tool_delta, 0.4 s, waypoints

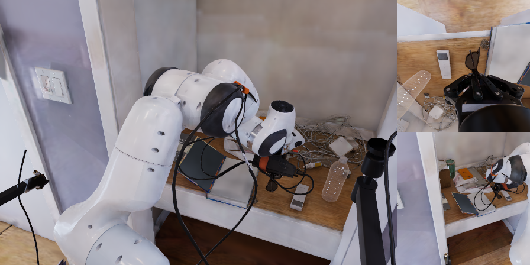R 275 808 900, 7 98 17, -91 -1 41, 5. Camera 889, 0 56 83, 100 0 0

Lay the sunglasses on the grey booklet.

R457631469484502501496
